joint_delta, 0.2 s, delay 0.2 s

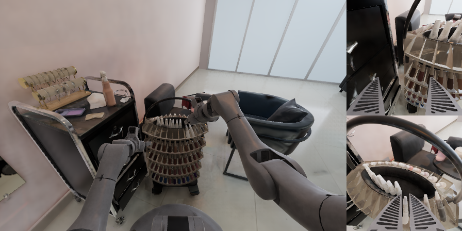R joints -34 -2 -15 -81 2 -72 16, 597 -62 788, 61 29 -73, 38 -92 -5, 16. L joints 67 0 0 -103 1 55 1, 516 231 690, 77 2 -64, 1 -100 -1, 119. Base. Camera -115 23 1314, 83 1 -55, 1 -100 1

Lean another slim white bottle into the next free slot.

R371456511436515732534501 B500500500
